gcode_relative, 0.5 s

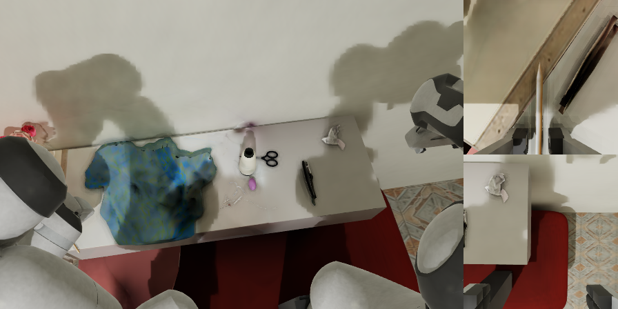R 331 -489 254, -1 0 -100, 0 -100 0, 78. L 308 466 13, -2 -1 -100, 57 -82 0, 16. Camera 27 43 947, 45 -6 -89, -14 -99 0

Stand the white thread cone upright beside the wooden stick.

T1 G91 G1 X0.0 Y0.0 Z0.0 A0.0 B0.0 C0.0 S78.0
T2 G91 G1 X0.5 Y0.5 Z0.2 A0.0 B0.0 C0.0 S15.3
